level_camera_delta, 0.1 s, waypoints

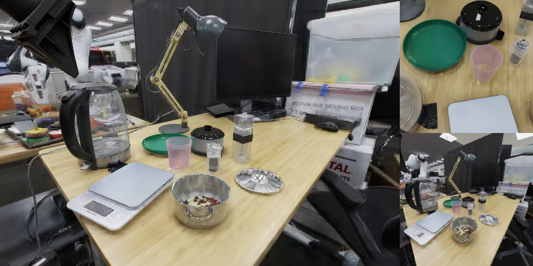R -238 13 379, 45 66 60, 81 -2 -59, 1. Camera 292, 1 32 95, 100 -2 0

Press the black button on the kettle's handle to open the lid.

R450515530476463511499
